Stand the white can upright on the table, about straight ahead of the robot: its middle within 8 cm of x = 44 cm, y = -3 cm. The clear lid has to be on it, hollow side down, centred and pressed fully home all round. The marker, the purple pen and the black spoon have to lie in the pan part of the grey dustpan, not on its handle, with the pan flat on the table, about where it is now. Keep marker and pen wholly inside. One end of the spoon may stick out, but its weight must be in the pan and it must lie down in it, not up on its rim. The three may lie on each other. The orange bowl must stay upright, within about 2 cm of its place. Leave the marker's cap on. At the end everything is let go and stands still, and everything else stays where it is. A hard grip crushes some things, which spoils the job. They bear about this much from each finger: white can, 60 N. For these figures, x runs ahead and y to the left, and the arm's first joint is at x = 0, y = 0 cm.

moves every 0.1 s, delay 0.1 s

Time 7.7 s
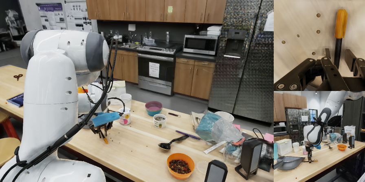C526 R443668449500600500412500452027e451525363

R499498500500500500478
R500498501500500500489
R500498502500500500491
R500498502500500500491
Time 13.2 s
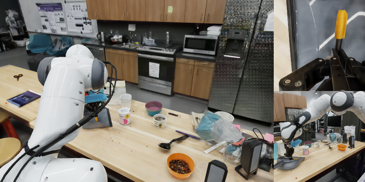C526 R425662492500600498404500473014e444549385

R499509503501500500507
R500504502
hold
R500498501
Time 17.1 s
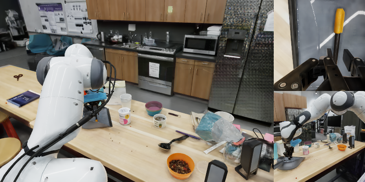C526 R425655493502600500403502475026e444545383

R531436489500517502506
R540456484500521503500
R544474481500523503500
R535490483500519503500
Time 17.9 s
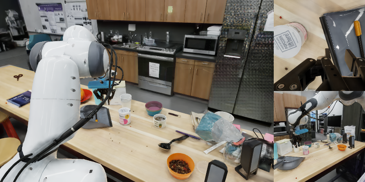C526 R448637485503600497401504513032e449533373

R533500491503520503500
R527500494504518503500
R531500493504519503500
R533500493504521503500
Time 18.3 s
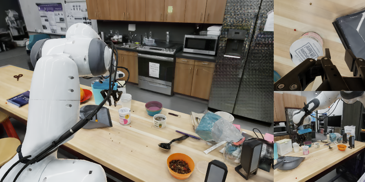C526 R458637482503600497404504529032e451531371

R527500495504517503500
R530500494504518503500
R533500494504520503500
R528500496504518503500
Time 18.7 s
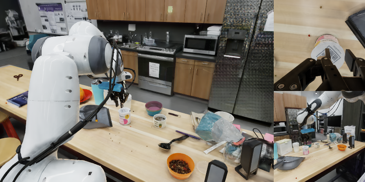C526 R468637478503600497412504547032e453529368

R531500495504519503500
R533500495504520503500
R528500497504517502500
R531499497504518502500
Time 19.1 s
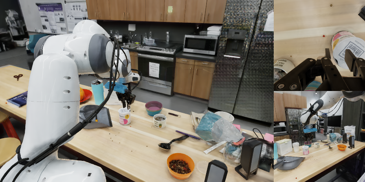C526 R481637473502600496424504565032e456527366

R534499496504520502500
R528499498504518502500
R532500497504519502500
R534500497504520502500
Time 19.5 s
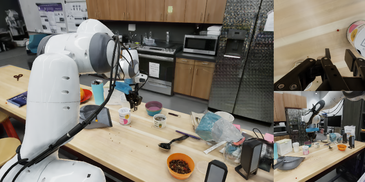C526 R490637470502600496436504577032e458527365

R529500499504517502500
R532500498504519502500
R535500497505520502500
R529500499504517502500
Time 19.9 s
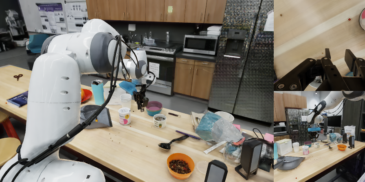C526 R500637466502600496452504588032e460527364

R533500498504518501500
R535501498504520501500
R530501500504517501500
R533501500504519501500
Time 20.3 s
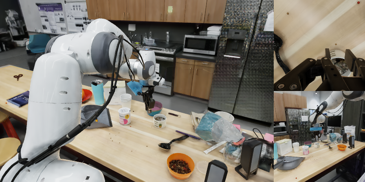C526 R511636462501600496470504595032e462527364

R537502500504520501500
R532502502504517501500
R536503502504518501500
R539504503504520501500
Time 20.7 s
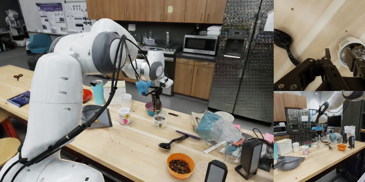C526 R521636458501600497488503599032e465527363

R534504506503517501500
R539504506503518501500
R542505505503520501500
R536505507503517501500
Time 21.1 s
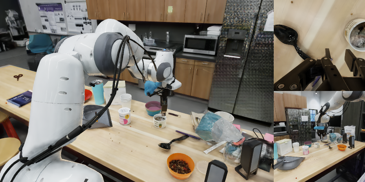C526 R531636454501600498508502600032e467527363

R539506505502518501500
R541508504502520501500
R535507506502517501500
R535517506502516501500
